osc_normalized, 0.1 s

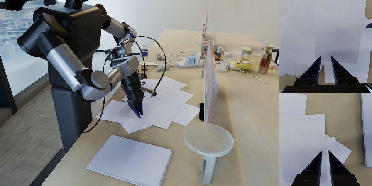R 329 -9 47, 34 -5 -94, -19 -98 -1, 23. L 236 155 54, 34 -2 -94, -7 -100 0, 38. Camera 581 -944 694, -23 85 -47, 96 26 0

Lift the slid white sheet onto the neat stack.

[0.000, 0.005, -0.043, 0.000, 0.000, 0.000, 0.54, 0.000, 0.000, 0.000, 0.000, 0.000, 0.000, 0.25]
